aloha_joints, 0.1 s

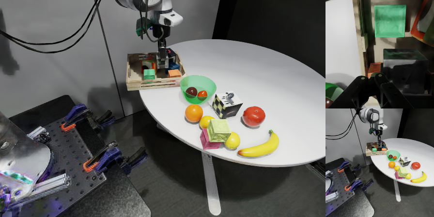R joints 38 38 -27 -107 24 140 36, 621 141 113, 1 -2 -100, 61 79 -1, 51. Camera 155 -388 493, 47 53 -71, 75 -66 0
[0.672, 0.662, -0.467, -1.871, 0.423, 2.450, 0.625, 0.58]

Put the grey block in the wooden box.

[0.646, 0.684, -0.435, -1.869, 0.464, 2.499, 0.592, 0.12]
